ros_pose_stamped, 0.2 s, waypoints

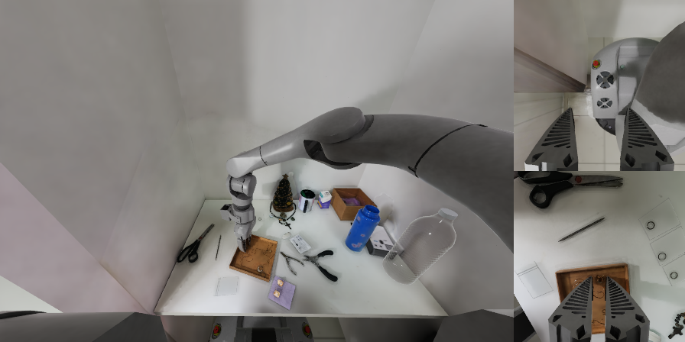R 285 74 21, 0 -1 -100, 91 -41 0, 29. L -53 224 -292, 18 0 -98, 0 -100 0, 119. Base. Camera -114 23 631, 87 0 -50, 0 -100 0
right_pose: {position: {x: 0.2850, y: 0.0736, z: 0.0215}, orientation: {x: 0.840, y: 0.542, z: -0.003, w: 0.003}}
right_gripper: {position: 0.0291}
left_pose: {position: {x: -0.0528, y: 0.2242, z: -0.2918}, orientation: {x: -0.996, y: -0.001, z: -0.090, w: 0.001}}
left_gripper: {position: 0.1191}
base: {forward: 0.0000, left: 0.0000, turn_left: 0.000}

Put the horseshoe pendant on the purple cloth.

right_pose: {position: {x: 0.2849, y: 0.0743, z: 0.0196}, orientation: {x: 0.840, y: 0.543, z: -0.002, w: 0.003}}
right_gripper: {position: 0.0302}
left_pose: {position: {x: -0.0528, y: 0.2241, z: -0.2918}, orientation: {x: -0.996, y: -0.001, z: -0.089, w: 0.001}}
base: {forward: -0.0002, left: -0.0001, turn_left: 0.000}
